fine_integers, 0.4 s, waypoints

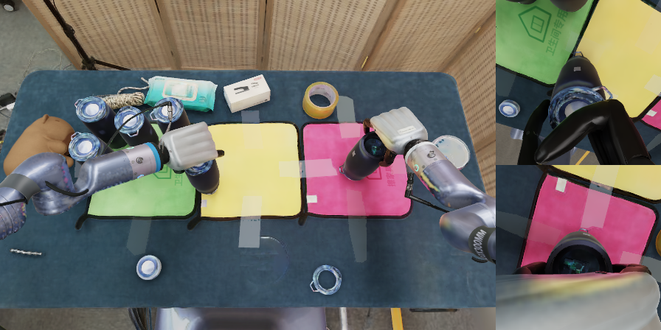R 541 -312 177, -6 12 -99, 95 32 -1, 75, tips -10 85 130, -20 146 143, -27 81 91, -40 84 74, -56 80 64. L 492 102 183, -12 -6 -99, 45 -89 0, 74, tips 21 82 132, 34 142 144, 34 79 85, 49 83 74, 61 81 59. Camera 229 -18 865, 35 1 -94, 3 -100 0
54104,-31202,17736,-17635,-24556,-1020,7502,-1040,8519,13046,-1977,14605,14286,-2655,8106,9064,-3992,8356,7438,-5593,7961,6446,49163,10223,18311,30172,7234,-2116,7397,2054,8161,13204,3380,14249,14401,3390,7884,8490,4889,8261,7444,6111,8134,5898

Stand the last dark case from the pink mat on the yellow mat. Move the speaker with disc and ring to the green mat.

51990,-18958,17947,-15954,-25642,-1057,5312,-1040,8516,13049,-1980,14573,14288,-2655,8106,9064,-3991,8356,7438,-5593,7961,6446,49390,23304,18276,29629,8957,-2132,5396,2055,8158,13208,3390,14203,14402,3390,7884,8489,4889,8261,7444,6111,8134,5898
